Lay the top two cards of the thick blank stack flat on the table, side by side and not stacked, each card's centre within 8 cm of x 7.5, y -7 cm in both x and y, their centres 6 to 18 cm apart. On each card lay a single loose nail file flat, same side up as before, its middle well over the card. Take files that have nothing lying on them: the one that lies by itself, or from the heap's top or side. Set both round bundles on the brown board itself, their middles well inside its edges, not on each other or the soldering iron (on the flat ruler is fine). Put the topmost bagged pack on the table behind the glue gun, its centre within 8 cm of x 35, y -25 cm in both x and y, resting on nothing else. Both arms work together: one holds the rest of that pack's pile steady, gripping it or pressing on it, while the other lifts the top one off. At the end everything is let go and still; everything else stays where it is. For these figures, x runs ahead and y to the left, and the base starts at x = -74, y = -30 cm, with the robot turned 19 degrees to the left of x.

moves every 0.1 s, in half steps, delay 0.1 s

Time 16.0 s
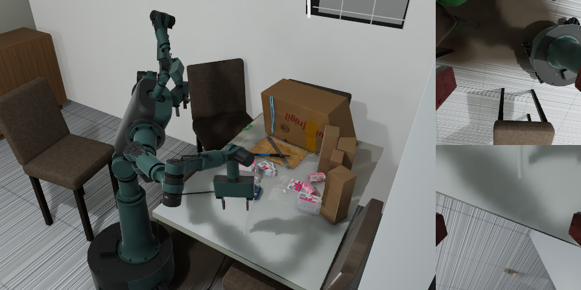C534 R519771536508600501599492485087e469682479 L450766721503600497466499406086e421651775 E492563

B516507495
B515510493
B514512492
B513513491
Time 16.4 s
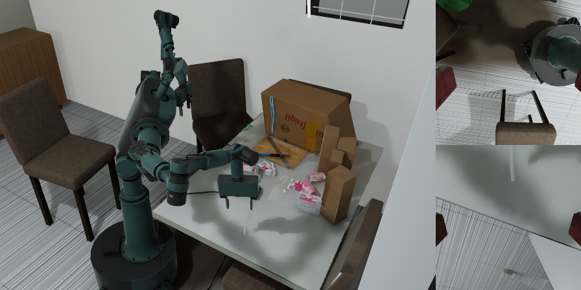C534 R523771537508600501598492485087e471682481 L455766723503600497465499406086e426651777 E492563

B513513491
B513513491
B513513491
B514513491
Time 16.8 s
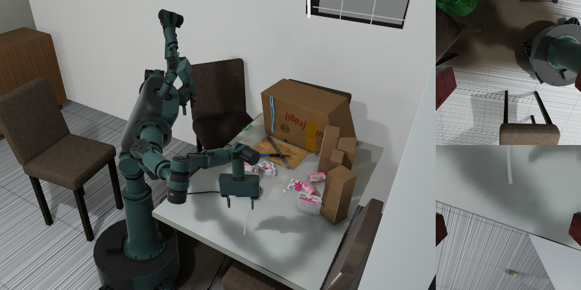C534 R524771538508600501598492483087e472682483 L459766725503600497463499407086e432651780 E492563

B514513491
B514513491
B513514491
B513514491
